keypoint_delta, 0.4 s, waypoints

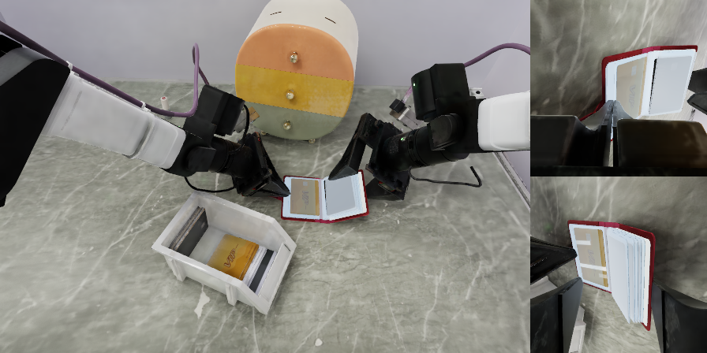R 164 448 387, -45 77 46, 83 55 -12, 70. L 46 485 400, 72 61 33, 66 -75 -3, 0. Camera 501, 2 75 66, 100 -3 0

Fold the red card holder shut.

R456487490494452527467472533 L499505497498504499497503498
